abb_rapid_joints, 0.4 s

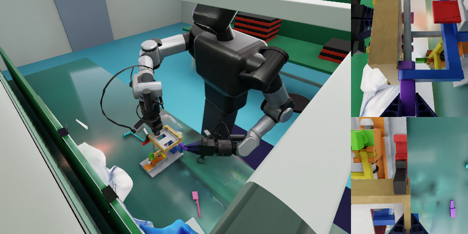R joints -89 -30 76 -77 -87 82 -35, 383 -30 154, 0 0 -100, 20 -98 0, 6. L joints 31 9 -9 -96 -41 -45 142, 281 108 125, 83 -56 0, 0 0 -100, 16. Camera 644 618 871, -39 -65 -65, -86 51 0
T_ROB_R: MoveAbsJ [-88.9,-30.3,76.3,-77.0,-86.6,82.1,-34.7], vmax, fine, tool0;
T_ROB_R: g_MoveTo 5.6;
T_ROB_L: MoveAbsJ [30.6,9.0,-9.4,-96.4,-41.2,-45.5,141.8], vmax, fine, tool0;
T_ROB_L: g_MoveTo 15.9;

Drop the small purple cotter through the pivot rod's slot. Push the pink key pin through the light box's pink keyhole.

T_ROB_R: g_MoveTo 20.6;
T_ROB_L: MoveAbsJ [30.7,9.1,-9.6,-96.7,-41.3,-45.2,141.9], vmax, fine, tool0;
T_ROB_L: g_MoveTo 35.8;
